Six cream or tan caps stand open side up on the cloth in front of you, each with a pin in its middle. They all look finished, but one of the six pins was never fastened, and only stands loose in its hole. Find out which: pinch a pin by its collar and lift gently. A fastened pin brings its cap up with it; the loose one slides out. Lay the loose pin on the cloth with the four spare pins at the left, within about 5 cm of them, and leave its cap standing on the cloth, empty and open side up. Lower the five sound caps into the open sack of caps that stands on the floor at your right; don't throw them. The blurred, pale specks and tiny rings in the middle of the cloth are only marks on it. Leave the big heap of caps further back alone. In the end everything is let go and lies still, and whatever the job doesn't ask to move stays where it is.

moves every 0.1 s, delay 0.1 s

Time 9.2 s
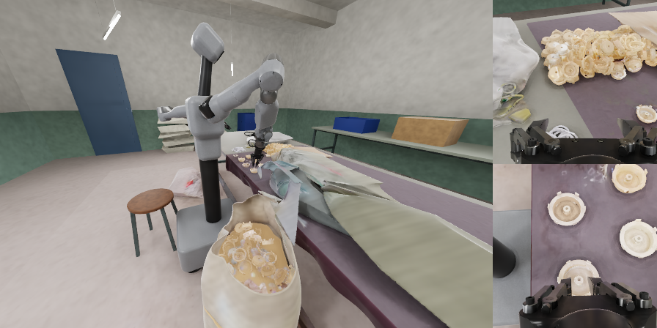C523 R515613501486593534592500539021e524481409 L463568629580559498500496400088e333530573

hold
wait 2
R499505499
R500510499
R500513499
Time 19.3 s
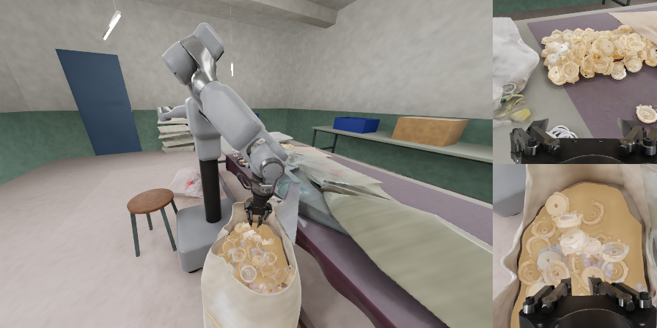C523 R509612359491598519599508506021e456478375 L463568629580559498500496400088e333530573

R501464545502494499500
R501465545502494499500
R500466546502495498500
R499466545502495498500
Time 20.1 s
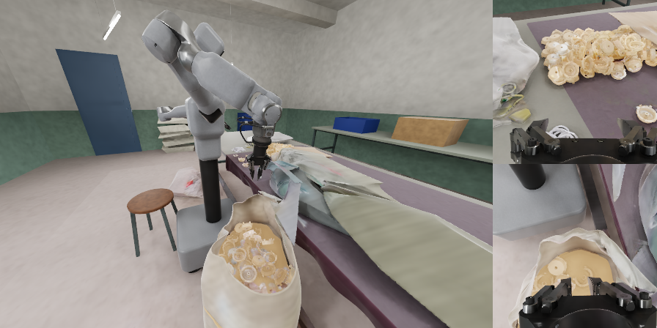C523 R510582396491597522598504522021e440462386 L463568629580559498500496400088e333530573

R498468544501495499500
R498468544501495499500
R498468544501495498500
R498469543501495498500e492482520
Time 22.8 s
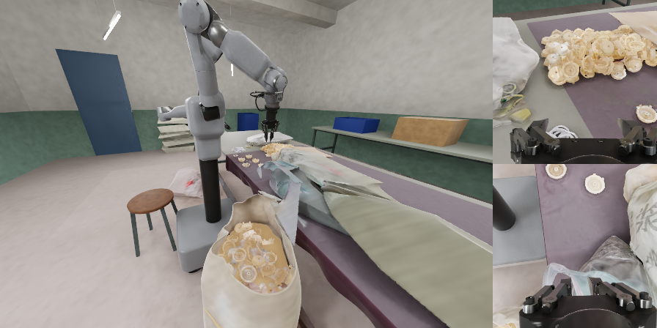C523 R531557453500597525595492531021e457435416 L463568629580559498500496400088e333530573

R530536560501501499500e566497541
R521543564503500501500e568505542
R512549565503500502500e568513541
R504554564503501503500e566521540
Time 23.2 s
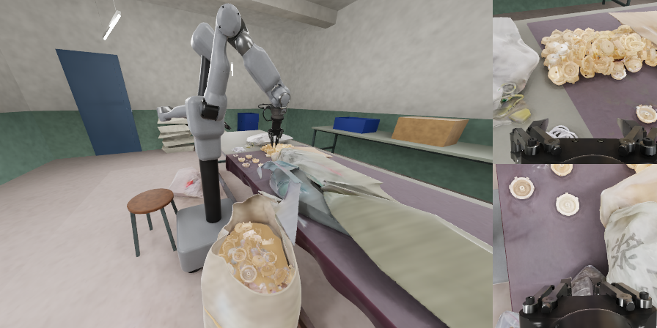C523 R544573482502596528595490529021e487435435 L463568629580559498500496400088e333530573

R495555562504502504500e562527538
R487555558504502505500e556532535
R481552552503502506500e549534531
R477547545503503506500e541535527
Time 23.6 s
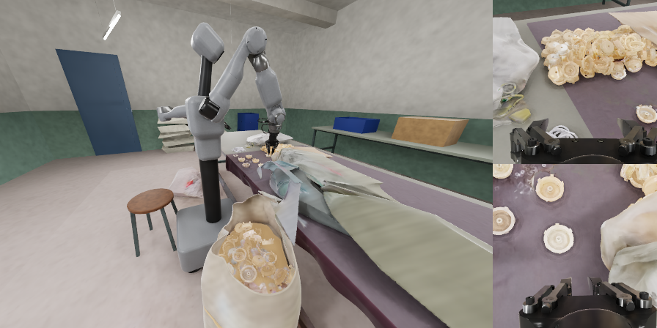C523 R542595507498594533597493525021e510445450 L463568629580559498500496400088e333530573

R477539538503504505500e533532522
R478532529502503504500e525528517
R483523521501502503500e518522512
R490513513e511513507
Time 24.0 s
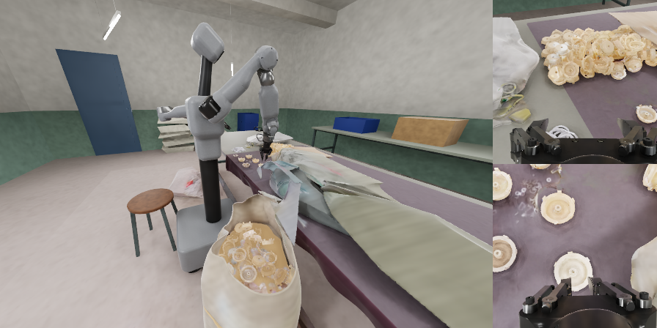C523 R533610521494593536598499520021e523457459 L463568629580559498500496400088e333530573

R497505506e504506503
R500501502
hold
hold
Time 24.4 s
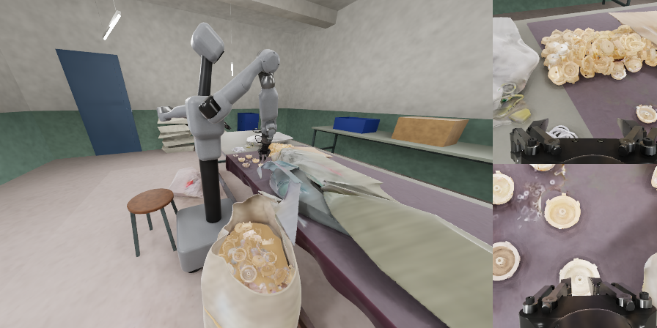C523 R531613523493593536598500520021e526460460 L463568629580559498500496400088e333530573

hold
R501505500
R501510500
R500513500e511515492
R500513500e512516489
R500509501
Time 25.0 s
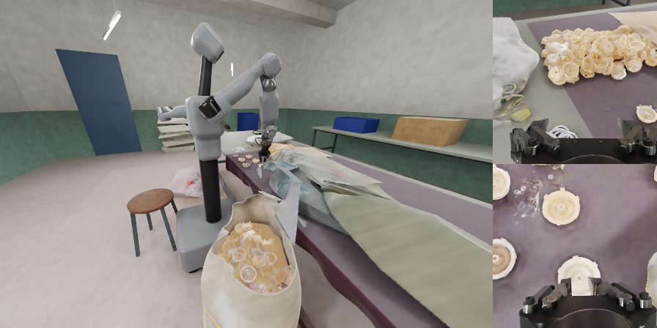C523 R531617523493593536598499519021e528463460 L463568629580559498500496400088e333530573

R500506500
R501504500
R500503500
R500502500501500500486e503505492
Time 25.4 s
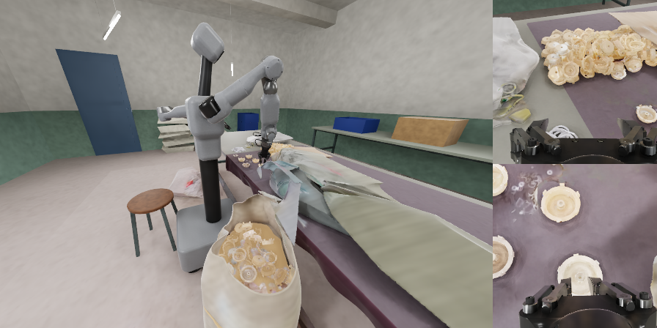C523 R531619523493593536598500519021e530466459 L463568629580559498500496400088e333530573

R500501500501500500486e503504492
R500500500500500501492
hold
hold
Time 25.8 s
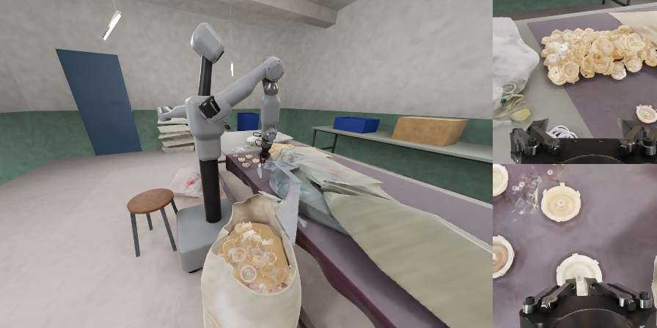C523 R531620523493593537598500519010e531467457 L463568629580559498500496400088e333530573

hold
R500497500
R500494500
R500488500
R499485500
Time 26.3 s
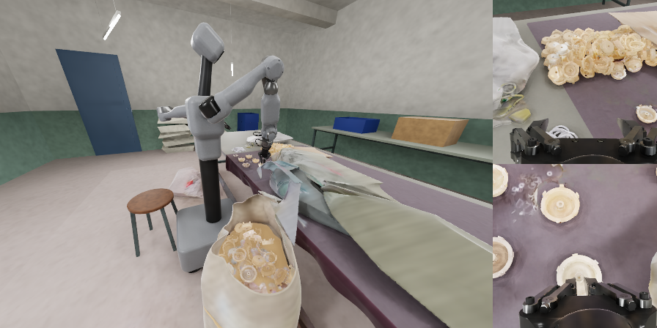C523 R532618523493593537598500520010e530466457 L463568629580559498500496400088e333530573

R500480501
R499476501e488485485
R500484501e493491488
R499494501
